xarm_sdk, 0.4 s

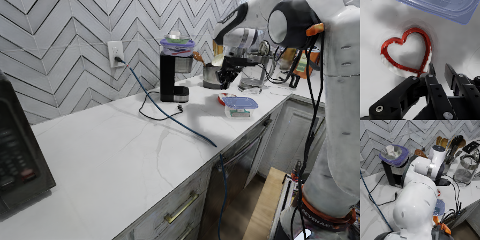R 507 -387 98, 5 7 -100, 52 85 8, 22. Camera 150 513 458, 49 -69 -53, -80 -60 5
arm.set_servo_cartesian([507.1, -387.0, 98.2, 175.3, 0.5, 148.5])
arm.set_gripper_position(209)

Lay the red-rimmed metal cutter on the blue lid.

arm.set_servo_cartesian([499.8, -386.1, 80.3, 180.1, -0.2, 149.3])
arm.set_gripper_position(215)
